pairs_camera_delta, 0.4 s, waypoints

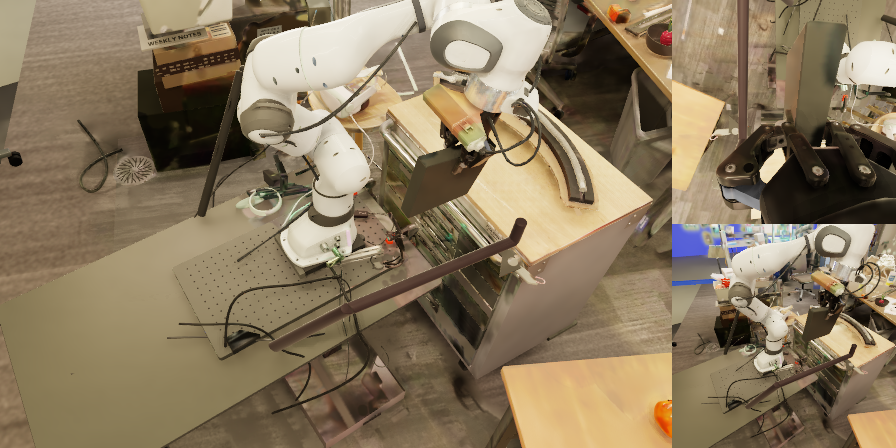R 233 -123 1143, -19 61 76, -53 -72 45, 33. Camera 1239, 0 -62 -78

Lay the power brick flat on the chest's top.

position x=+56 y=-87 z=+131 rotation rx=+9.5 ry=-4.2 rz=+6.9 grip=-33
